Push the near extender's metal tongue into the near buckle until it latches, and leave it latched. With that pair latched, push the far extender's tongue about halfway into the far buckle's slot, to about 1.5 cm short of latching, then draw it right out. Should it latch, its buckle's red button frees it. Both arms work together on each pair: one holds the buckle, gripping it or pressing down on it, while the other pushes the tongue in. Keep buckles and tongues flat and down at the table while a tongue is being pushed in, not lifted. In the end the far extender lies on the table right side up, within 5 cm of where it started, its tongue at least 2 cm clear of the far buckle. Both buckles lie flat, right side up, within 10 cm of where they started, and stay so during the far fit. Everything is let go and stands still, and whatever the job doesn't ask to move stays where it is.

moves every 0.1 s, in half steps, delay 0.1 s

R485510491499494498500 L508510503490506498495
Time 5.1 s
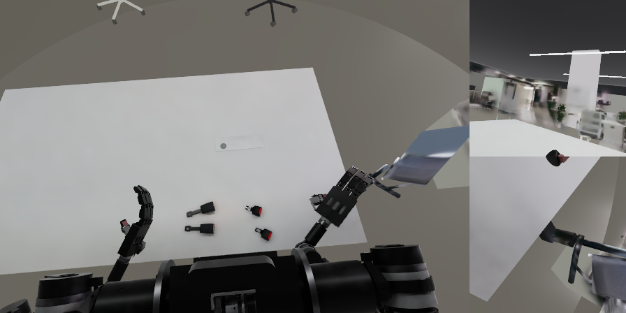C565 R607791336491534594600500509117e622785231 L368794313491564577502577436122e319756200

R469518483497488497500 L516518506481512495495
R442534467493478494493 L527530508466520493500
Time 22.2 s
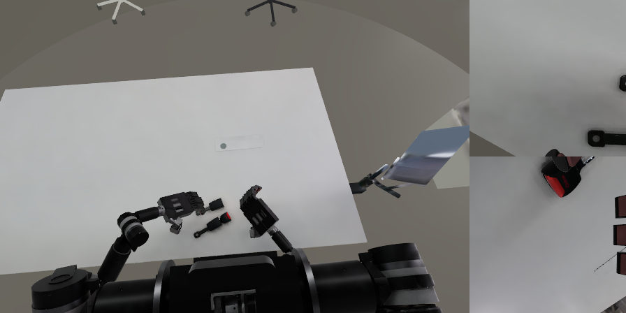C565 R522832329438576518514489598079e601781215 L427822311553562442496433426117e358783239

hold
hold
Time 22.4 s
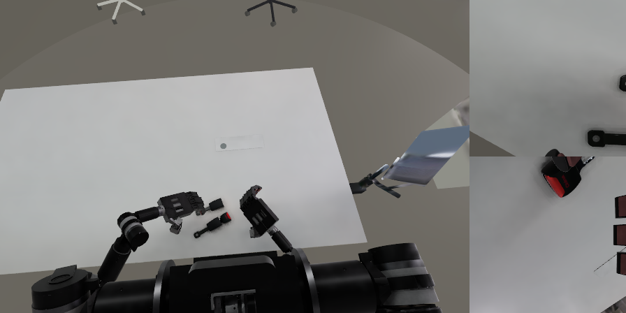C565 R522832329438576518514489598079e601781215 L427822311553562442496433426117e358783239

hold
hold
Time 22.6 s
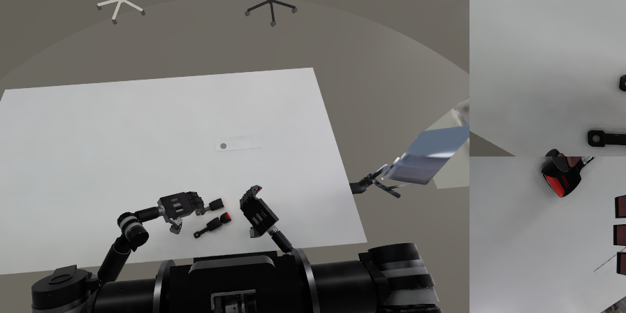C565 R522832329438576518514489598079e601781215 L427822311553562442496433426117e358783239

hold
hold
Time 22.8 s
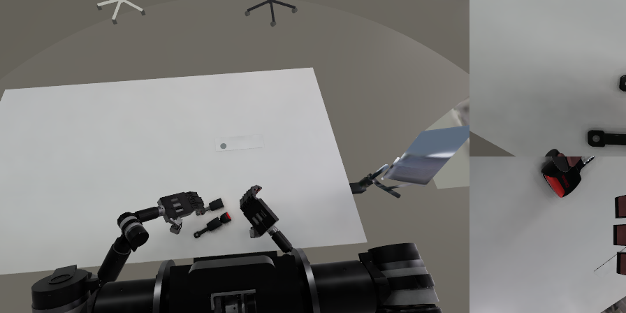C565 R522832329438576518514489598079e601781215 L427822311553562442496433426117e358783239

hold
hold
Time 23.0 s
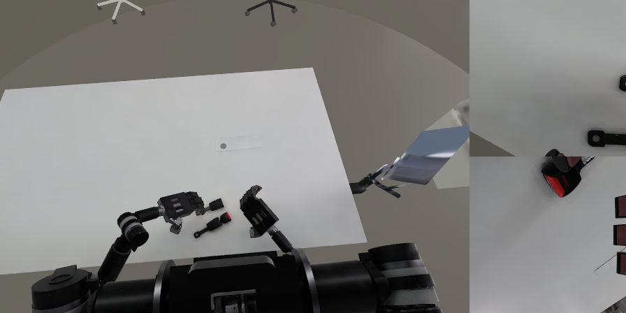C565 R522832329438576518514489598079e601781215 L427822311553562442496433426117e358783239

done
